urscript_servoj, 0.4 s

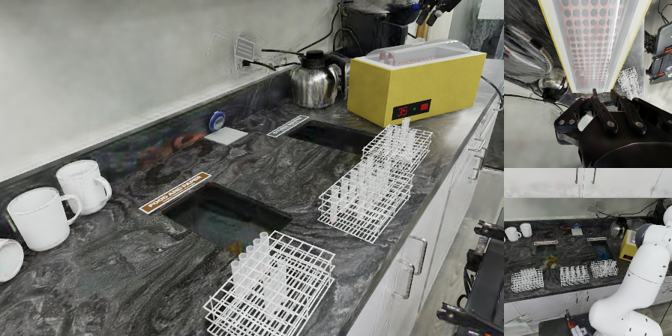R joints -26 36 -32 -68 46 79 -123, 544 -381 266, 21 51 -83, -92 39 1, 35. Camera 105 671 414, 66 -57 -49, -68 -73 -7
servoj([-0.4573, 0.6238, -0.5573, -1.1889, 0.8032, 1.3810, -2.1522])
rq_move(154)

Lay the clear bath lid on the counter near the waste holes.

servoj([-0.5310, 0.7186, -0.5248, -1.0387, 0.8461, 1.3140, -2.1598])
rq_move(153)
